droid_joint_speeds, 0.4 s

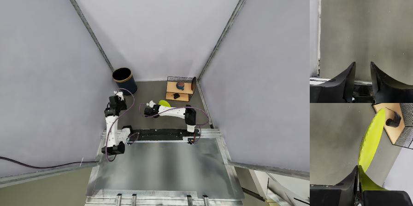R joints 74 106 88 -71 46 30, 194 -27 161, 68 -18 -71, 45 -67 59, 3. L joints 6 47 61 -60 1 1, 209 330 247, 70 7 -71, 9 -100 -1, 32. Camera -171 8 962, 49 4 -87, 0 -100 -4

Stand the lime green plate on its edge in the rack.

[-0.15, -0.37, 0.18, -0.04, -0.12, -0.10, 1.00, 0.00, 0.00, 0.00, 0.00, 0.00, 0.00, 0.64]
